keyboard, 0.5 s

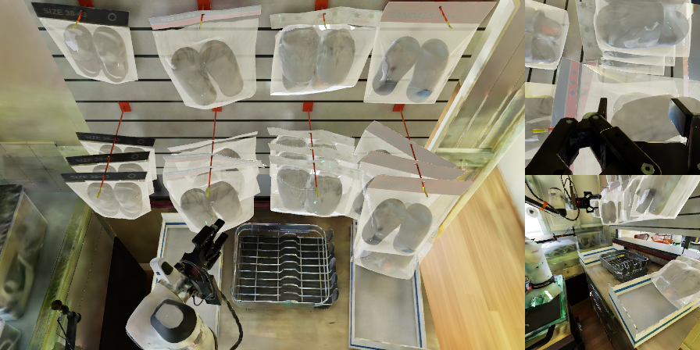R -104 949 517, 54 1 84, 7 100 -5, 65. Camera 1504, 0 80 59, 100 0 0

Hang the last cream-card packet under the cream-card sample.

> d48 f29 w2 k1 e6 l2
